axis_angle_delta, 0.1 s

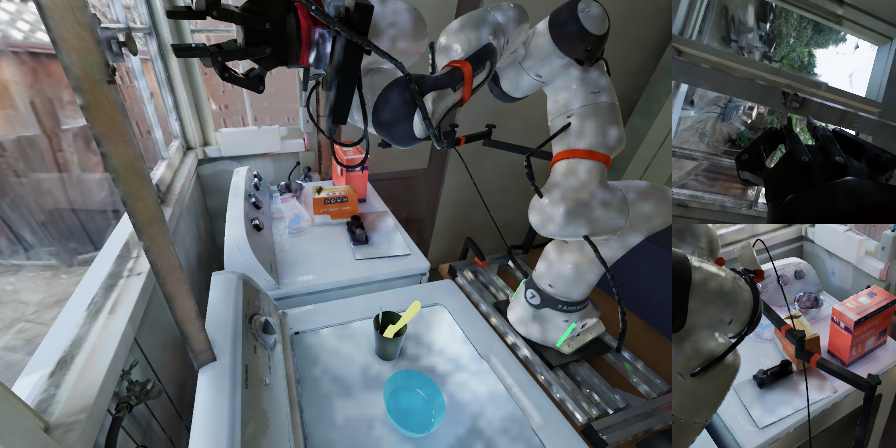R 684 -51 661, 95 32 1, -10 27 96, 31. Camera 619 348 665, -21 -81 -55, -97 25 0

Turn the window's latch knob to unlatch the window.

position: -1.8 1.1 -1.8; rotation: -0.51 0.21 0.83 1.9; gripper: 3.2
